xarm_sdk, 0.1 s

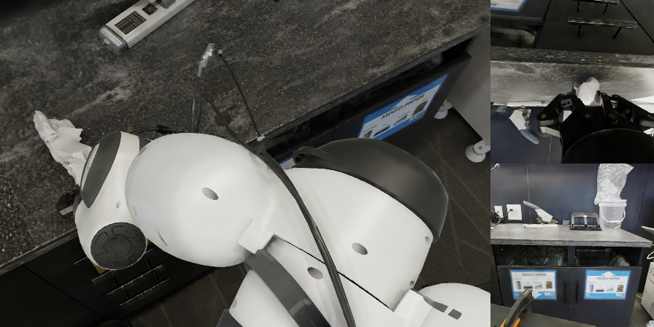R 554 487 29, 66 24 -71, -33 94 0, 46. Camera 104 291 865, 45 -11 -89, -23 -97 0
arm.set_servo_cartesian([553.5, 486.7, 28.5, 179.7, 44.9, -160.7])
arm.set_gripper_position(445)

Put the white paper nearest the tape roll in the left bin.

arm.set_servo_cartesian([552.8, 486.2, 23.7, 179.8, 44.7, -160.6])
arm.set_gripper_position(58)
